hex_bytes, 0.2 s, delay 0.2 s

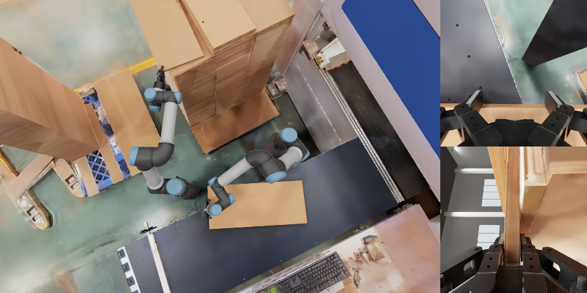R -394 1530 862, 13 0 99, 0 100 0, 18. L -100 1922 -89, -25 97 -2, -6 0 100, 85. Camera 1941, 0 98 20, 100 0 0

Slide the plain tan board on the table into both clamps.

84E7F67A07FF7E1806FFE7867E97E47FC7F67EA000
